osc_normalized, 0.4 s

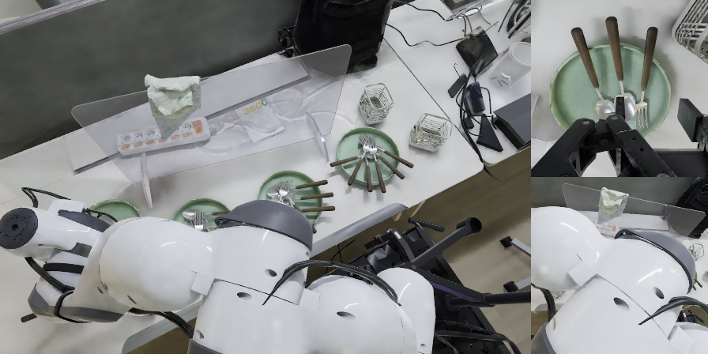R 481 507 168, 12 10 -99, -21 98 7, 54. Camera 138 173 1039, 34 -17 -92, -45 -89 0

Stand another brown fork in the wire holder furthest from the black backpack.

[-0.150, 0.031, -0.294, 0.190, -0.030, -0.005, 0.36]
